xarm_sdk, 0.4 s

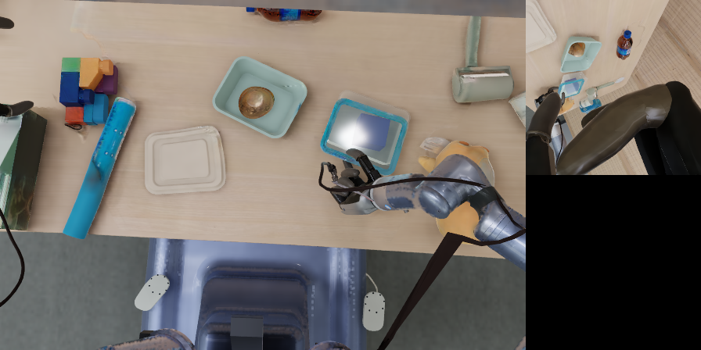R 357 -170 51, 94 3 -34, -34 -1 -94, 25, tips -26 99 110, -47 125 130, -42 76 82, -54 86 64, -63 85 45. L 406 355 329, 42 -68 -60, 87 13 47, 100, tips 13 66 138, 25 155 145, 30 82 92, 50 88 87, 55 83 59. Camera 164 -10 980, 16 1 -99, 5 -100 0
right.set_servo_cartesian([356.7, -170.0, 51.2, -109.9, -0.1, -88.3])
right.set_gripper_position(207)
right.move_thumb(-25.6, 99.1, 109.7)
right.move_index(-47.0, 125.2, 130.0)
right.move_middle(-41.5, 75.7, 82.1)
right.move_ring(-54.0, 85.7, 64.1)
right.move_little(-63.5, 85.0, 45.0)
left.set_servo_cartesian([405.9, 355.4, 328.7, 141.9, 40.3, 71.4])
left.set_gripper_position(849)
left.move_thumb(13.4, 66.2, 138.0)
left.move_index(24.8, 154.7, 144.7)
left.move_middle(30.4, 81.8, 91.6)
left.move_ring(49.6, 87.6, 87.4)
left.move_little(54.7, 83.2, 59.4)

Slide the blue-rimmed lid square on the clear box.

right.set_servo_cartesian([341.7, -165.2, 53.0, -109.7, 0.0, -88.4])
right.set_gripper_position(265)
right.move_thumb(-25.2, 99.4, 109.1)
right.move_index(-46.9, 124.4, 129.8)
left.set_gripper_position(845)
left.move_thumb(13.4, 66.1, 138.1)
